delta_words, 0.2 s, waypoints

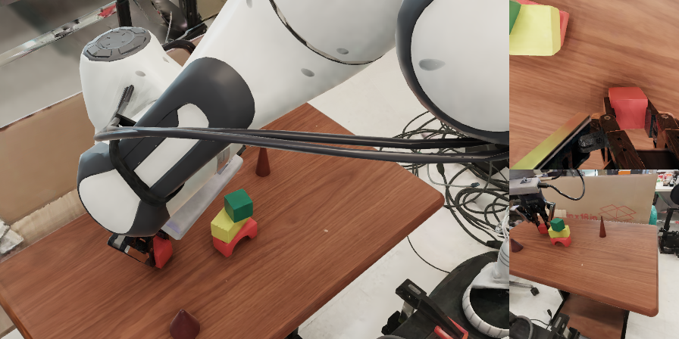R -137 705 529, 0 100 0, -48 0 -88, 30. Camera 730, 0 72 70, 100 0 0

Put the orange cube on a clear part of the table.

R right 2 up 2 ccw 1 close 30
